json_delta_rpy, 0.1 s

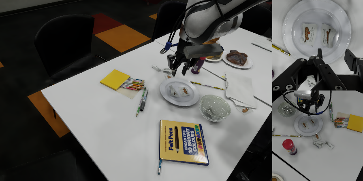R 610 1 117, -1 1 -100, 37 93 1, 46. Camera 258 536 591, 54 -46 -70, -59 -80 8

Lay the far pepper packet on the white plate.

{}
